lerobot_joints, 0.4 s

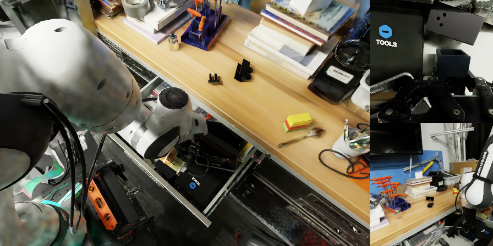R joints -9 18 10 -149 -13 167 -8, 428 33 260, 0 0 -100, -35 94 0, 46. Camera 287 -242 1052, 25 40 -88, 83 -55 -2
{"j1.pos": -9.0, "j2.pos": 17.8, "j3.pos": 10.5, "j4.pos": -148.9, "j5.pos": -12.7, "j6.pos": 167.1, "j7.pos": -7.8, "grip.pos": 53}

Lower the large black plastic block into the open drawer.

{"j1.pos": -5.6, "j2.pos": 23.0, "j3.pos": 6.6, "j4.pos": -147.3, "j5.pos": -15.4, "j6.pos": 171.1, "j7.pos": -5.2, "grip.pos": 7}
